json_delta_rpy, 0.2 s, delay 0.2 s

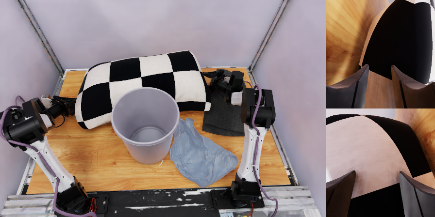R 574 -229 96, 74 64 -19, -32 8 -94, 65. L 470 405 60, 85 -46 -26, 23 -11 97, 32. Camera -147 0 868, 57 -2 -82, -3 -100 1

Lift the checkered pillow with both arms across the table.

{"right": {"position": {"x": -3.0, "y": -7.3, "z": 14.3}, "rotation": {"roll": -0.3, "pitch": 0.5, "yaw": -1.7}, "grip": 0.73}, "left": {"position": {"x": 5.3, "y": 3.5, "z": 13.4}, "rotation": {"roll": -0.2, "pitch": 0.9, "yaw": -0.1}, "grip": 0.37}}
